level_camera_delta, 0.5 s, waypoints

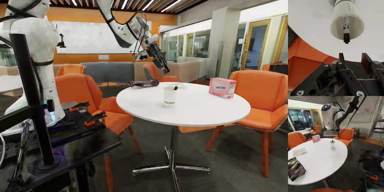R 132 122 860, 54 80 -27, 46 -1 89, 37. Camera 332, 0 30 95, 100 0 0

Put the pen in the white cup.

done
